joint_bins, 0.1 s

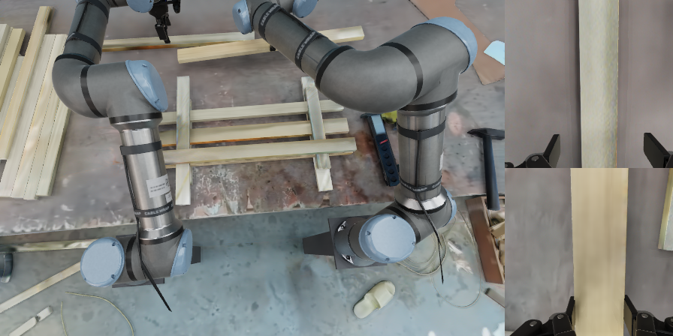R joints -64 -130 -67 -72 90 -68, 730 -142 104, 0 0 -100, 100 8 0, 51. L joints -87 -150 -39 -81 90 93, 861 262 52, 0 0 -100, -100 2 0, 87. Camera -3 -24 895, 30 -1 -95, -8 -100 -1

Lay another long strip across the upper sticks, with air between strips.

132 133 121 130 128 133 30 128 128 128 128 128 128 255
